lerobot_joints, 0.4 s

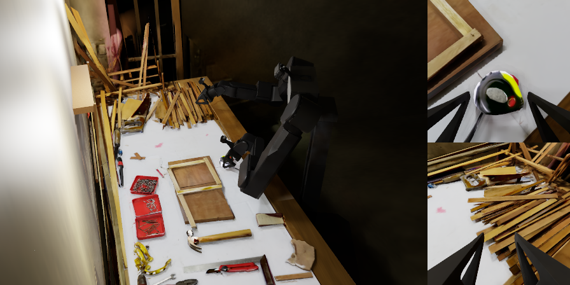R joints -17 41 10 -90 -41 -12 45, 528 -419 146, 81 -7 -58, -8 -100 0, 53. L joints 28 -12 -87 105 15 74 -72, 308 -27 28, 52 -15 -84, -26 -97 1, 99. Camera 153 1562 1228, 12 -82 -56, -99 -14 0
{"right_j1.pos": -16.7, "right_j2.pos": 41.1, "right_j3.pos": 10.0, "right_j4.pos": -89.7, "right_j5.pos": -40.7, "right_j6.pos": -12.2, "right_j7.pos": 45.4, "right_grip.pos": 53, "left_j1.pos": 27.8, "left_j2.pos": -11.6, "left_j3.pos": -87.5, "left_j4.pos": 105.2, "left_j5.pos": 14.8, "left_j6.pos": 73.9, "left_j7.pos": -71.5, "left_grip.pos": 99}

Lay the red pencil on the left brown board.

{"right_j1.pos": -16.7, "right_j2.pos": 41.1, "right_j3.pos": 10.0, "right_j4.pos": -89.7, "right_j5.pos": -40.7, "right_j6.pos": -12.2, "right_j7.pos": 45.4, "right_grip.pos": 53, "left_j1.pos": 29.3, "left_j2.pos": -11.6, "left_j3.pos": -89.2, "left_j4.pos": 107.1, "left_j5.pos": 10.1, "left_j6.pos": 76.0, "left_j7.pos": -76.1, "left_grip.pos": 100}
